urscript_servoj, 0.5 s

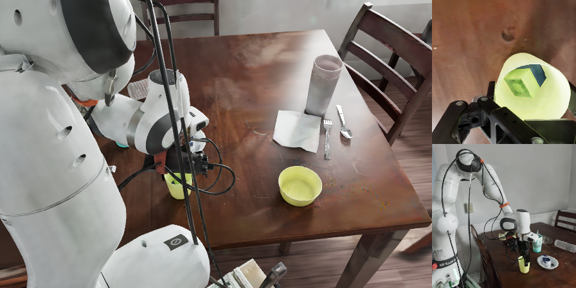R joints 3 20 -33 -145 33 160 -24, 366 -263 69, 0 -1 -100, 57 82 -1, 76. Camera -212 -9 876, 57 -37 -73, -54 -84 1
servoj([0.0555, 0.3450, -0.5727, -2.5271, 0.5807, 2.7885, -0.4193])
rq_move(36)

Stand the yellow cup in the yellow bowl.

servoj([0.0667, 0.1974, -0.8082, -2.5241, 0.3454, 2.6513, -0.4290])
rq_move(151)
